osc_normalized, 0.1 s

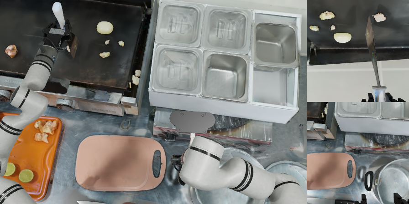R 256 -73 418, 25 3 -97, 12 -99 0, 54. L 635 381 423, 96 4 -27, -4 100 0, 26. Camera 2 -21 1329, 41 7 -91, 17 -99 0

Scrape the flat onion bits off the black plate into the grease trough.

[0.000, 0.000, 0.000, 0.000, 0.000, 0.000, -0.73, 0.006, 0.035, -0.007, 0.007, 0.007, 0.011, 1.00]
